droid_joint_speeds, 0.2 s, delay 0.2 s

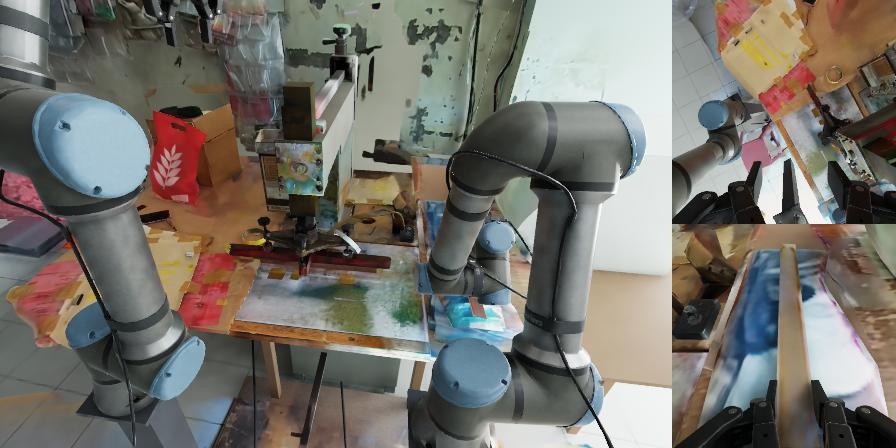R joints -84 -113 -142 31 87 3, 538 -441 49, 73 1 -69, 2 -100 0, 35. L joints -104 -92 -24 -154 96 -76, 253 179 668, 5 11 -99, 89 -47 -1, 64. Camera -392 -178 740, 82 13 -55, 15 -99 0

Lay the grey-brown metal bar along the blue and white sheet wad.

[0.00, 0.03, 0.02, -0.11, 0.00, 0.00, 1.00, 0.00, 0.00, 0.00, 0.00, 0.00, 0.00, 0.27]
